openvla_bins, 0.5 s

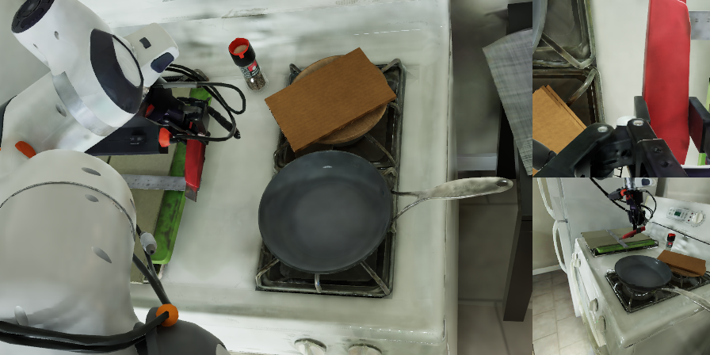R -113 -65 967, 44 36 82, -88 -1 47, 32. Camera 901, -28 -47 -84

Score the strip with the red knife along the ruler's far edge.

152 139 146 79 105 147 0
